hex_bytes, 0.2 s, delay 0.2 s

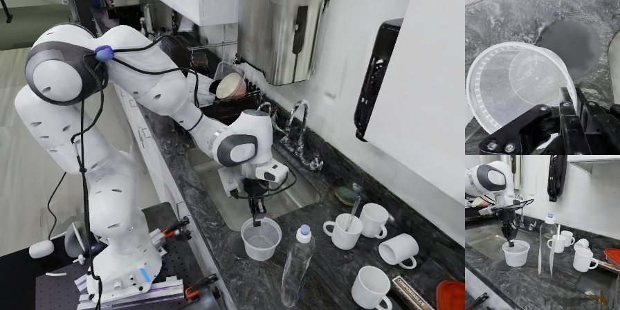R 78 715 601, 5 97 -24, -18 25 95, 5. Camera 949, 1 61 79, 100 -1 0

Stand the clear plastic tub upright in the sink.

7FE7FF805800800800FFF
